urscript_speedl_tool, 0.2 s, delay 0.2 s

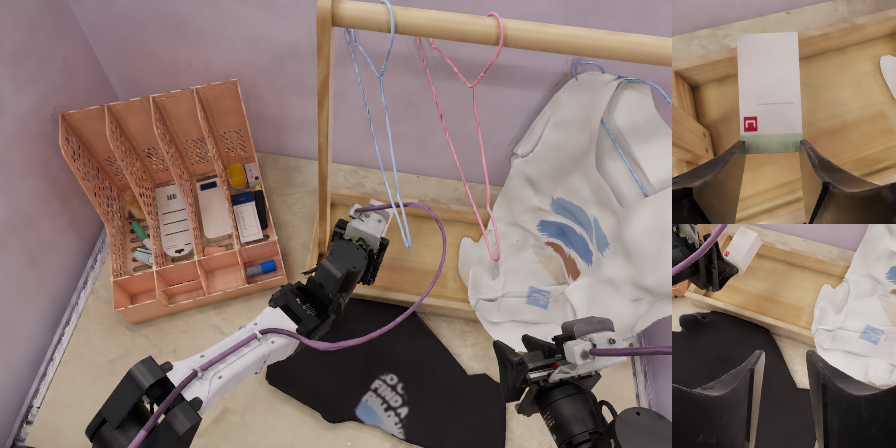R 240 595 139, -19 30 93, 98 1 19, 35. L 63 775 365, 41 38 83, 90 -1 -44, 41. Camera 912, 1 88 47, 100 -1 0

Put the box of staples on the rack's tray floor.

speedl(in_tool([0.000, 0.000, 0.000, 0.00, 0.00, 0.00]), a=5) # right
rq_move(150) # right
speedl(in_tool([-0.014, -0.006, 0.092, 0.00, -0.32, 0.00]), a=5) # left
rq_move(255) # left
